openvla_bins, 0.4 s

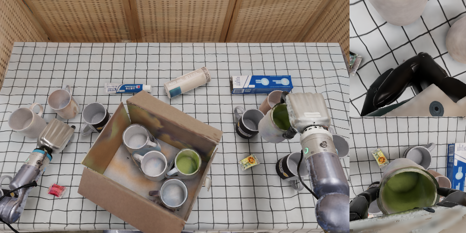R 292 5 657, -9 23 97, 4 -97 24, 80, tips -4 80 134, -11 146 143, -22 76 95, -35 84 77, -53 81 72. L -396 81 882, -23 24 94, 47 -82 33, 42, tips -4 89 122, 11 127 139, 20 79 90, 36 82 80, 49 81 62. Camera 864, 1 -37 -93

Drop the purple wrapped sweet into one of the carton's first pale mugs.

46 126 91 128 100 64 92 128 128 128 128 128 128 128 128 128 128 128 128 128 128 128 128 128 128 128 127 129 87 128 129 127 128 126 128 128 128 128 128 128 128 128 128 128
